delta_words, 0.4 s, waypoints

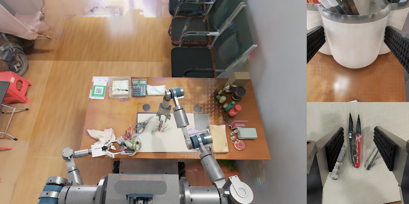R 75 1317 445, -4 99 -11, 96 0 -28, 39. L -216 1314 246, 91 34 24, 26 0 -97, 74. Camera 1365, 0 91 41, 100 0 0

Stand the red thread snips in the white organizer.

R left 6 down 10 near 4 tipnear 1 ccw 1 open 1 L right 0 tipaway 0 close 18
